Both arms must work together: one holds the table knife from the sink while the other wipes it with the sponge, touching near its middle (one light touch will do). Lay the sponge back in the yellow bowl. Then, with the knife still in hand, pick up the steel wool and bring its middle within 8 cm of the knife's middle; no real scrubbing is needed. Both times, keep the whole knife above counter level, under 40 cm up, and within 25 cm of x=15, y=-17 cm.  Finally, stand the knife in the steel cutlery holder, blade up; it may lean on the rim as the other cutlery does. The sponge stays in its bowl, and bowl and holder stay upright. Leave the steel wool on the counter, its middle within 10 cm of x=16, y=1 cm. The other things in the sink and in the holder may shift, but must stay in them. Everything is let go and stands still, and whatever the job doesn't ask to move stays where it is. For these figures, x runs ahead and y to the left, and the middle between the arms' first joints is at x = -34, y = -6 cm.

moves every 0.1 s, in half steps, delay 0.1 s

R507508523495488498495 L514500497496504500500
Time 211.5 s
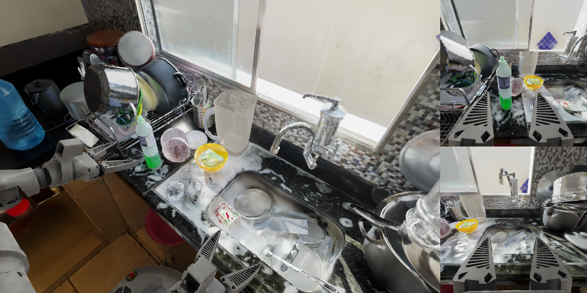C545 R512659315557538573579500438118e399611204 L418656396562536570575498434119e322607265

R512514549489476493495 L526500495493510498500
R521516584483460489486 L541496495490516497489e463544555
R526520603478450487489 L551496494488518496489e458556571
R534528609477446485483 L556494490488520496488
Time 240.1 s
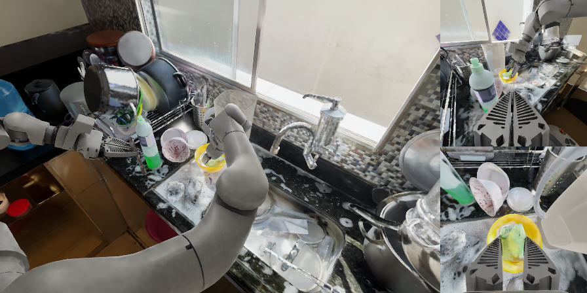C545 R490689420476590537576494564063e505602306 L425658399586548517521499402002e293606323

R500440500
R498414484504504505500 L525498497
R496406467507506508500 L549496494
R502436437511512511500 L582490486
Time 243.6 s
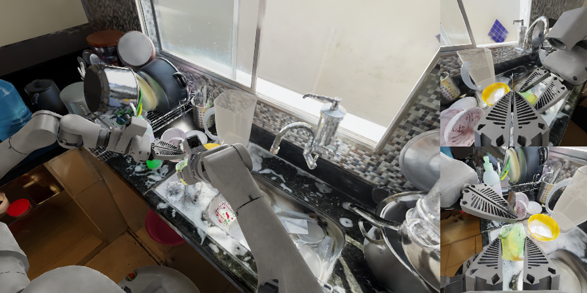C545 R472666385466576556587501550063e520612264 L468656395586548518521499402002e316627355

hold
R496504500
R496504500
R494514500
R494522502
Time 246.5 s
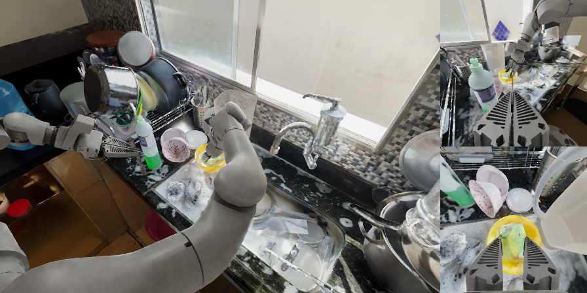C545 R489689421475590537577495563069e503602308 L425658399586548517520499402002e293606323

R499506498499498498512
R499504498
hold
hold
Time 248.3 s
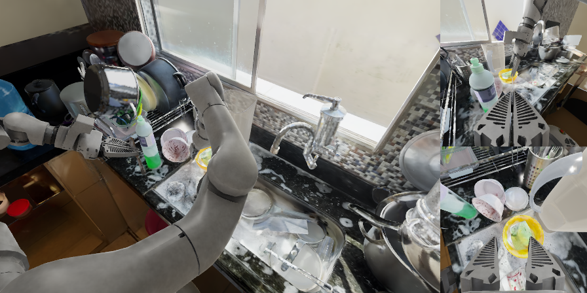C545 R481677413487595528593501536088e497596315 L425658399586548517521499402002e293606322

R495494487490522497500
R496492489490522497500
R491494486491522499500
R490494485491522499505
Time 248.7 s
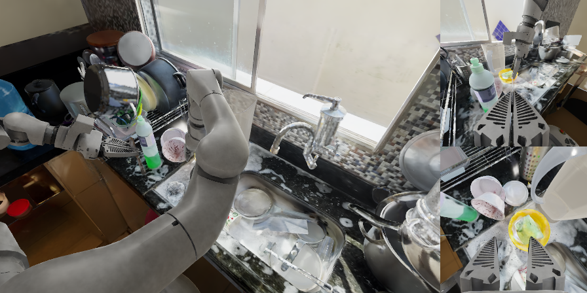C545 R478677410492597524598503522089e494591319 L425658399586548517521499402002e293606322

R489498481489522498505
R487498481489522498505
R485498482489524498500
R482502481489526498500e490486508
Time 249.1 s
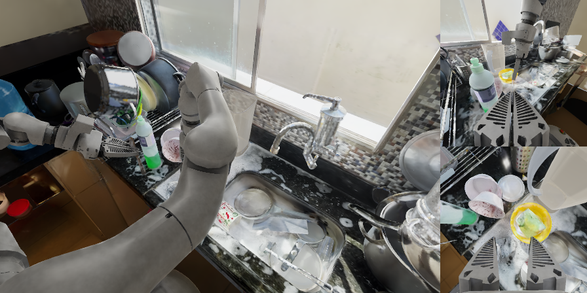C545 R475676406496598517600503505094e490590321 L425658399586548517521499402002e293606322

R480506480489526498500e496482506
R488494490490528497505
R484500487489530498505
R471514473493518498506
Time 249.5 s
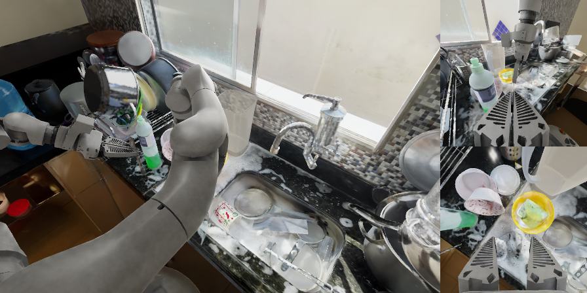C545 R470678401500600508599501485099e491587321 L425658399586548517521499402002e293606322

R459522464497508499500e550476479
R449540449500502500507
R438556442501502502506
R444560442499502503506
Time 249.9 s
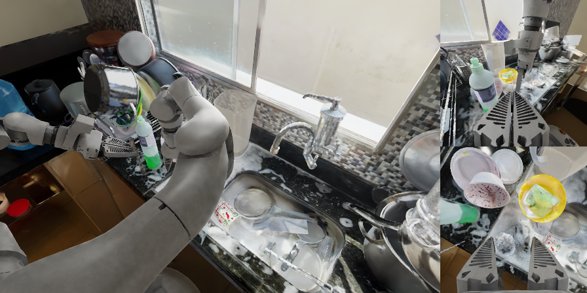C545 R460686392500600508599501483106e495587319 L425658399586548517521499402002e293606322

R458554450
R479530472e511490494
R496512489e504484500
R498492505
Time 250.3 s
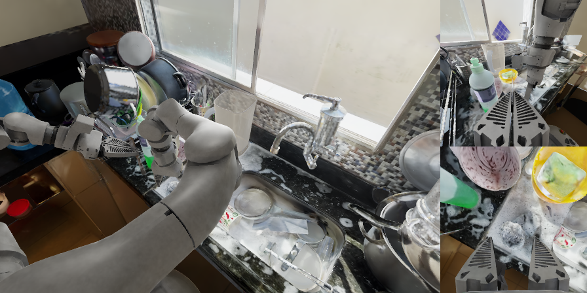C545 R455693386500600507598501482109e499588316 L425658399586548517521499402002e293606322

R496496501
hold
hold
hold
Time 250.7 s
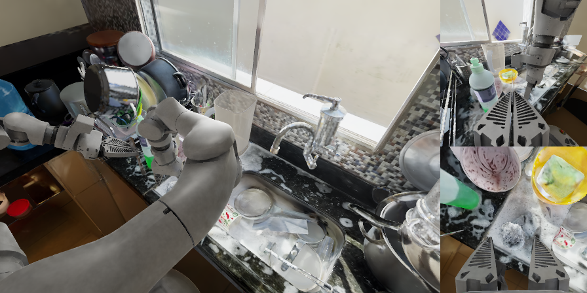C545 R455693386500600507598501482109e499587317 L425658399586548517521499402002e293606322

hold
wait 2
R501512502
R501524504
R501538502
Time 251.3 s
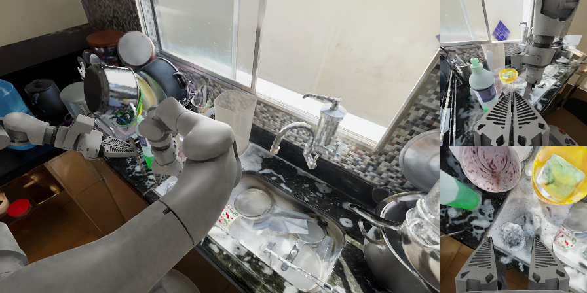C545 R455694387500600508598502482109e498587317 L425658399586548517521499402002e293606322

R501546497e490492508
R500538494499498498495e491480510
R502516506501498497495
R501510502502498499494
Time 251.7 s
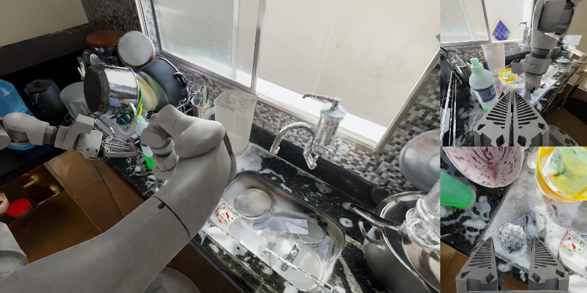C545 R454701387500600508598501482103e496587318 L425658399586548517521499402002e293606322

R503512497500500500494
R502510495500500500494e499488503
R505506496499500498494e498486505
R501498502499498498494
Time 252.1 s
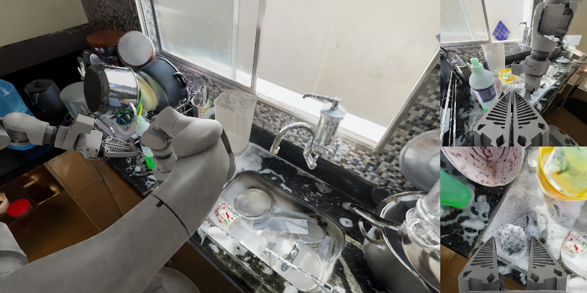C545 R455702387500600508598501482094e496586318 L425658399586548517521499402002e293606322

R502502499500500500494
R503504497500500500494
R501502497500500500494
R502502499500500500494
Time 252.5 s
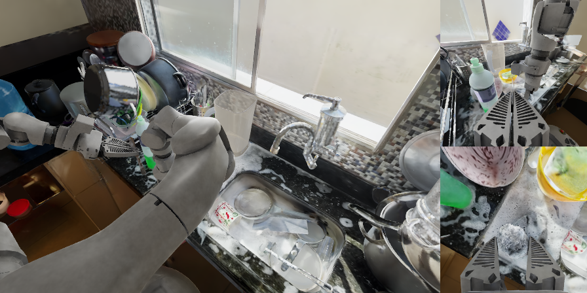C545 R455702387500600508598501482083e496586319 L425658399586548517521499402002e293606322

R502502499500500500494
R502502499500500500494
R502500499500500500494
R500500500500500500494
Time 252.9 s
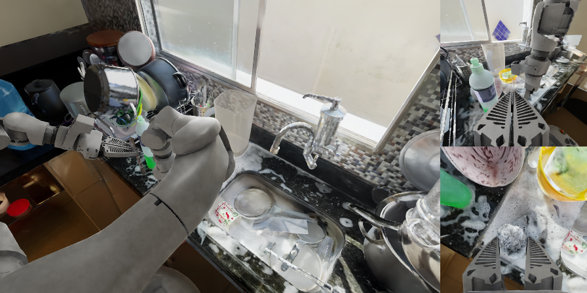C545 R455702387500600508598501482074e496586319 L425658399586548517521499402002e293606322

R500500500500500500494
R500500500500500500494
R500500500500500500495
R500500500500500500495
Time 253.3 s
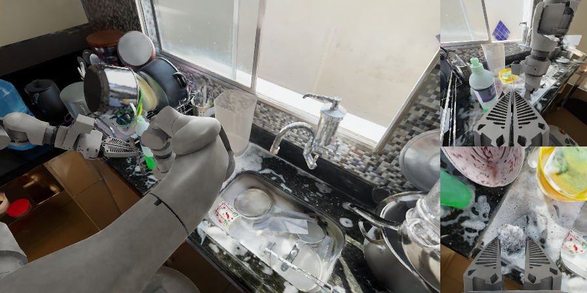C545 R455702387500600508598501482073e496586319 L425658399586548517521499402002e293606322

R500500500500500500507
hold
hold
hold
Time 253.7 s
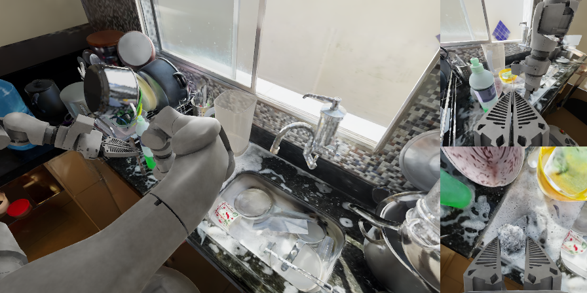C545 R455702387500600508598501482073e497584318 L425658399586548517521499402002e293606322

R502474499
R502446499
R515436499507482502500
R528442496514464503500
R541454491517456504500
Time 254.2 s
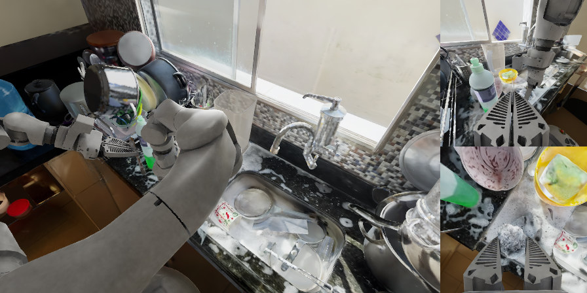C545 R459692386497599513600503499073e504578314 L425658399586548517521499402002e293606323

R543462490518452504500e563464445
R543470488517454504500 L525498497
R538472488515456505500 L549496494
R537472490515460505500 L582490486
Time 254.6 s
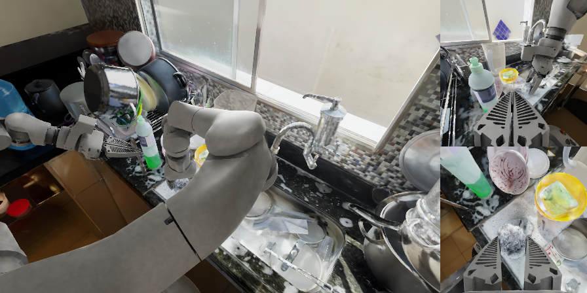C545 R466688384490597522596504529073e513573304 L429659399586548518521498402002e295609326

R534472489515460505500 L599488486
R531470491517460504500 L607484488
R527468492517460504500e537500433 L607484490
R523442498521474511500e541498414 L607482490
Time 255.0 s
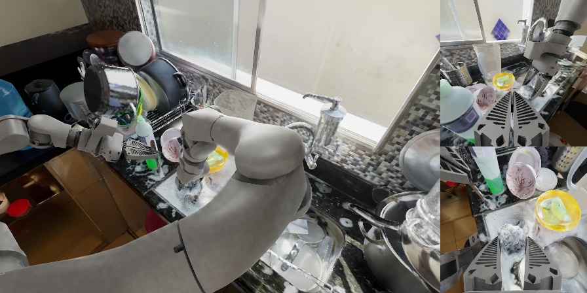C545 R473683382480594528582501557072e522571291 L449659396586548517521497402002e302617340

R516414503526486518500 L606480492
R508410510523496517500 L589478499
R504420511520500514500 L573478501
R501452508512500508500 L540486504
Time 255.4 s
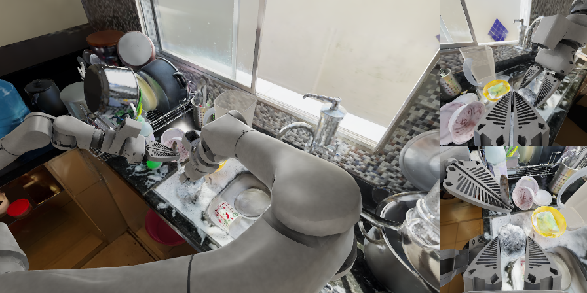C545 R474668382468586539578501562072e527570278 L466657394586548517521498402002e313625352

R501476508505500502500e503508486 L517490504
R500490506e502510499 L503498501e506508498
hold
hold
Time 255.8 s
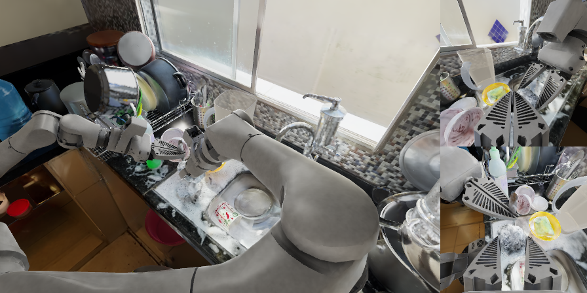C545 R474666383467585541579501562072e528571274 L468656395586548518521499402002e316627355

R499496503 L503498497
hold
hold
hold
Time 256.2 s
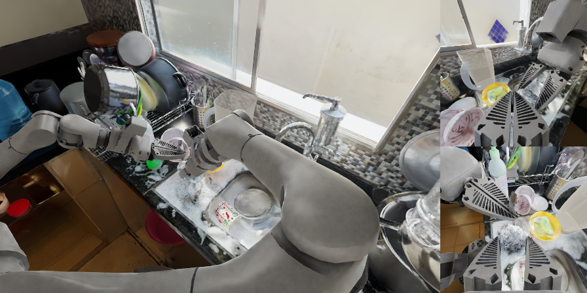C545 R474665383467585541578501562072e528571275 L468656394586548518521499402002e317628355

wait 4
R504518500497500499500 L500480517500494500500
R507536502494498496500 L502462533499488503500
R513558501491498493500 L506440549499484503500
R515572499488496492500 L508430557501482502500
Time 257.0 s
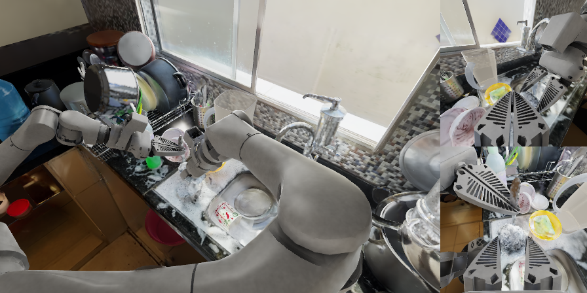C545 R475670384469587539578500563072e527573278 L468651399584550522527498404002e322630358

R513578501486496490500 L508434555503482501500e562508556
R510578503486496490500 L507440548500486500500e528470570
R502578506482498487500e470538569 L499454565501484504500
R495578508478500482500e455540585 L499454573503480503500
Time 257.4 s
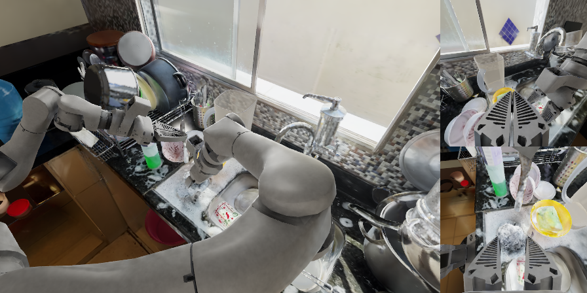C545 R478687386476593527577501564072e522578291 L469640409579552532539498408002e333629369

R485564510482498485500 L502464561501482504500e519454561
R482552509485498489500 L499470560500480504500e502436561
R489542506492500495500 L496472574498476505500
R494542500 L494472586496472506500
